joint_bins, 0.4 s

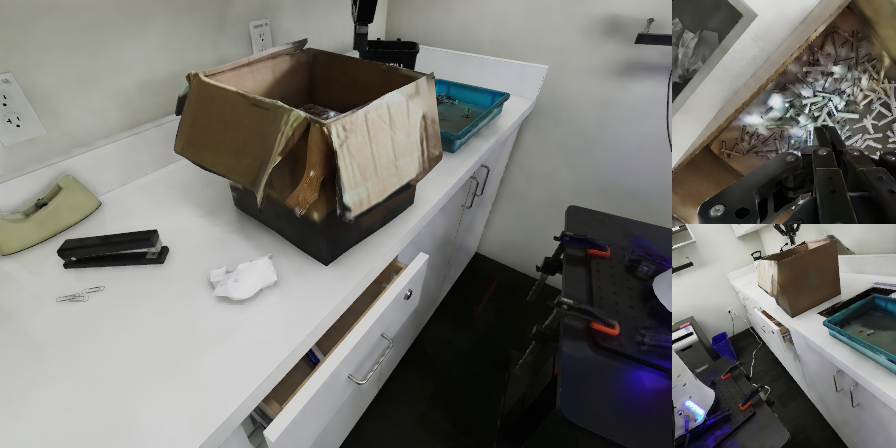R joints 7 15 -5 -85 4 101 -30, 647 46 302, 2 4 -100, -51 86 3, 5. Camera 398 623 439, 35 -68 -64, -89 -45 -1

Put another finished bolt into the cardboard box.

134 136 130 132 128 131 136 1
